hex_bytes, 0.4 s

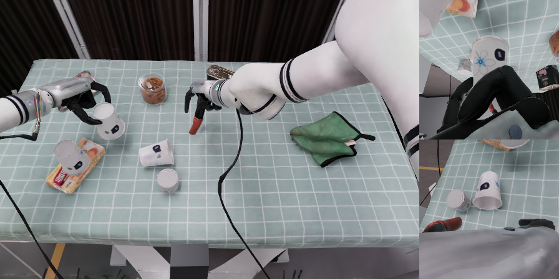R -35 582 451, -58 74 -34, -21 26 94, 81, tips -18 83 132, -26 151 144, -26 81 86, -46 82 82, -62 81 71. L -254 562 451, 67 73 -13, 20 0 98, 47, tips 8 93 123, 24 132 146, 27 81 88, 40 86 67, 56 85 55. Camera 707, 2 83 56, 100 -2 0

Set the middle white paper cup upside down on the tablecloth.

7BE80193A85B9899021888008008008008008008008008008008008008008008007CD9859CD8038038068D7800800800800800800800800800800800800800800800
